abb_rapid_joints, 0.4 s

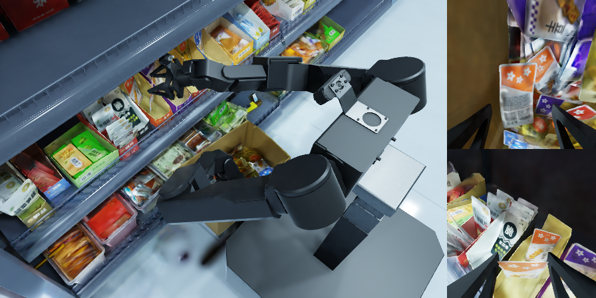R joints -61 2 61 -84 -37 -22 45, 573 147 704, 76 58 -31, 64 -75 16, 56. L joints 51 -24 -100 75 -118 36 60, 283 79 290, -36 -7 -93, 93 -7 -36, 69. Camera -86 559 1455, 38 -42 -83, -74 -67 0
T_ROB_R: MoveAbsJ [-61.2,1.9,61.4,-84.1,-36.7,-22.2,45.0], vmax, fine, tool0;
T_ROB_R: g_MoveTo 56.2;
T_ROB_L: MoveAbsJ [51.1,-23.6,-100.1,75.1,-117.9,36.0,60.3], vmax, fine, tool0;
T_ROB_L: g_MoveTo 68.6;

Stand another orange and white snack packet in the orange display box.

T_ROB_R: MoveAbsJ [-64.9,-1.1,58.7,-71.8,-42.8,-16.7,44.3], vmax, fine, tool0;
T_ROB_R: g_MoveTo 52.1;
T_ROB_L: g_MoveTo 68.2;
